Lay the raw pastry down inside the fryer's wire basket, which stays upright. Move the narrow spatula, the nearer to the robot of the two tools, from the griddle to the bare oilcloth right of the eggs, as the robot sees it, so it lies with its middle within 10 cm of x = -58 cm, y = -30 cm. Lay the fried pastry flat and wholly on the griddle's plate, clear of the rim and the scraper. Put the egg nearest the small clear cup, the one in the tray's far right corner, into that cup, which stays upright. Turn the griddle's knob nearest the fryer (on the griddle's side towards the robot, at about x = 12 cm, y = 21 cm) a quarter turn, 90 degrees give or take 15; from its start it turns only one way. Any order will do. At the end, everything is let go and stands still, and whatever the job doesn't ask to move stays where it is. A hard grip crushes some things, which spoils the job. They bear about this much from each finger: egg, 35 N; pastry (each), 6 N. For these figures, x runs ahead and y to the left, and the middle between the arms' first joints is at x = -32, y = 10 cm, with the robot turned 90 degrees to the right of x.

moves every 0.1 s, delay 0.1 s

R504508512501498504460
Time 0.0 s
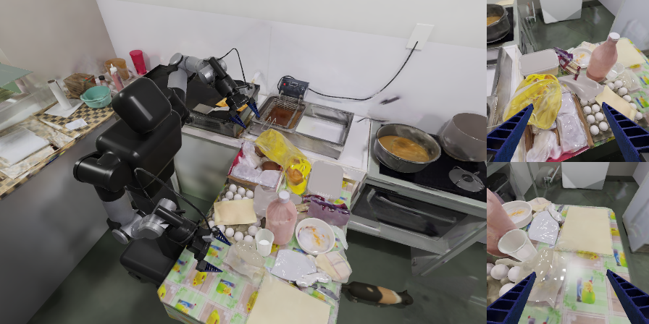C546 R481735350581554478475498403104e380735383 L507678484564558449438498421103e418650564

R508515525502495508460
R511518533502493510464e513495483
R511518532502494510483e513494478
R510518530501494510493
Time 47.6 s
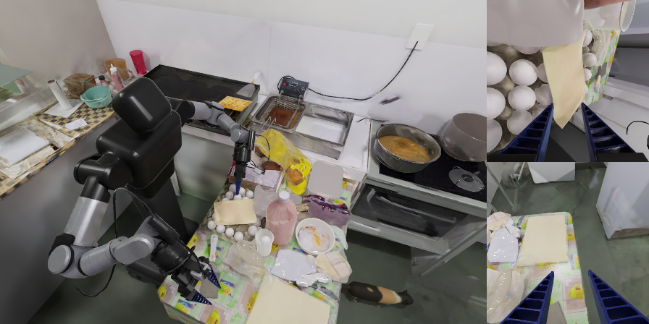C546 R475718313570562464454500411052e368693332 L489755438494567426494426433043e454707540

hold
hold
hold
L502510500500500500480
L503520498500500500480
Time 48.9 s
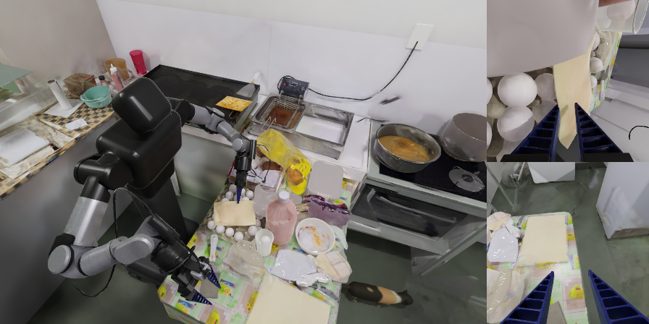C546 R475718313570562464454500411052e368693332 L490764431494563423495422437024e454714534

L501488490489499501500
L500487491489500501500
L501488491490500501500
L501489490491499501500
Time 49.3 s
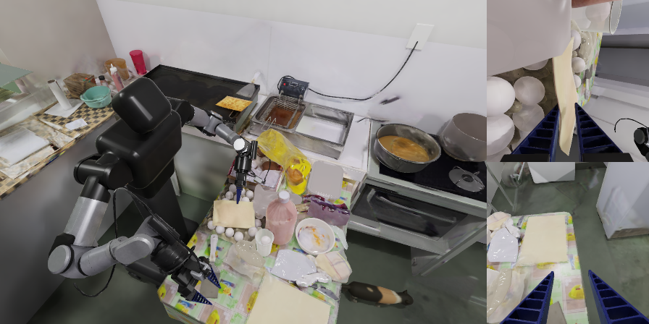C546 R475718313570562464454500411052e368693332 L489759427493551414496414449024e451717532

L500495489494499501500
L500500489497499500500
L500502490498500500500
L499501494
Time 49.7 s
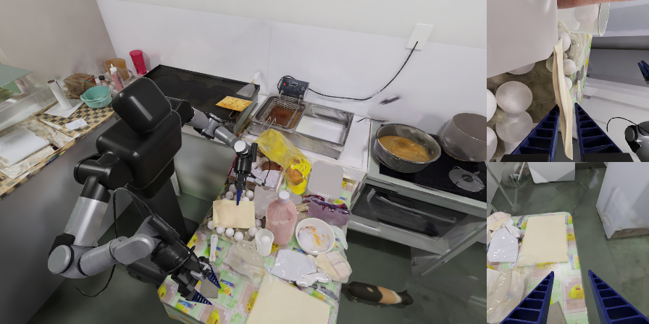C546 R475718313570562464454500411052e368693332 L490758423493544411497410456024e449720530

L499500495
L499501494
L499501493499500500500
L500501494
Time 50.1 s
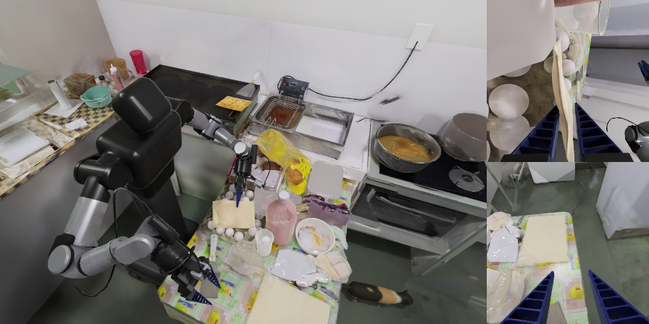C546 R475718313570562464454500411052e368693332 L489758421493544410497410456024e450720528

L500501494498500500500
L500501495
L500500497
hold
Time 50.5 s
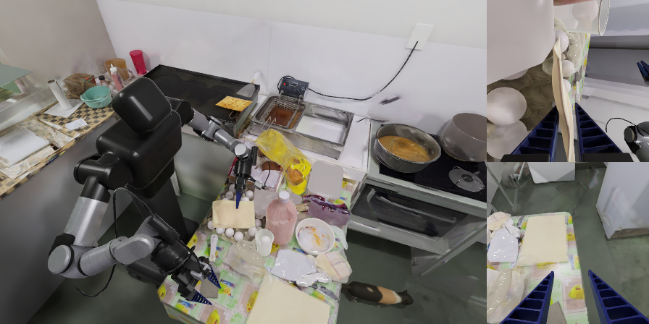C546 R475718313570562464454500411052e368693332 L489759420493542410497409458024e449721527

hold
hold
L500499499500500499488
L500500499500500499488
L500500500500500500493
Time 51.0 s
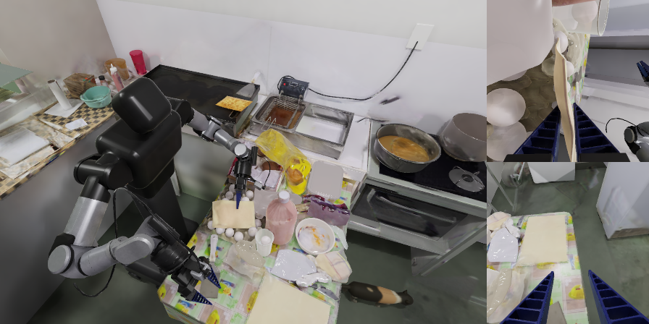C546 R475718313570562464454500411052e368693332 L489759419493542410497409458018e449721527

hold
hold
hold
L500491502497500500500
L500482504494500500500
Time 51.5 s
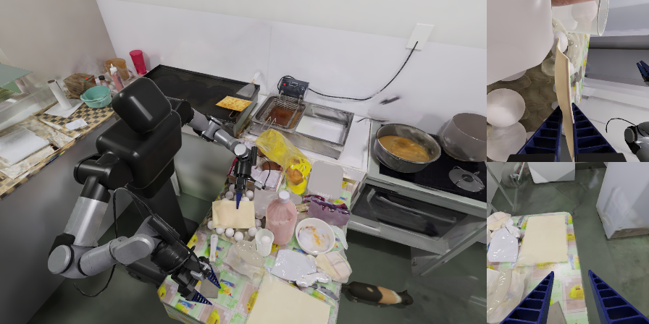C546 R475718313570562464454500411052e368693332 L489758419493541409497409459015e449721527

L500477506493500500500
L500476507493500501500
L500476507493500501500
L500478506493500500500
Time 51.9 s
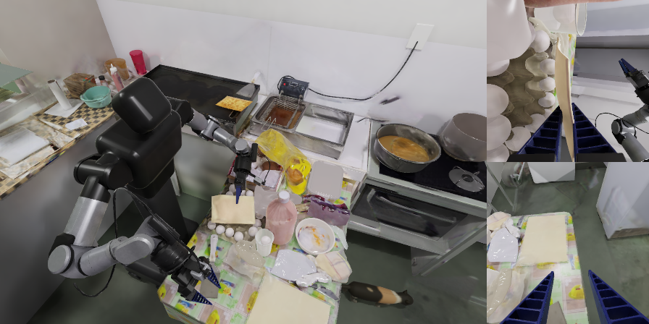C546 R475718313570562464454500411052e368693332 L489748421493531405498405469015e447721529

L500487504496500500500
L501496502
hold
hold
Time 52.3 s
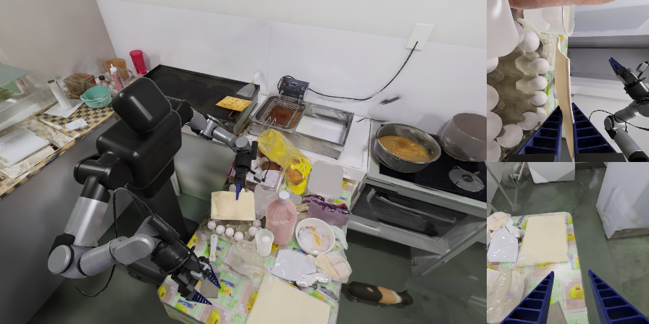C546 R475718313570562464454500411052e368693332 L489745422492527404498404473015e446720532

hold
L499483505502498499500
L498467509504497499500
L499452515504496498500
L500448519505495498500
L505448524505494498500
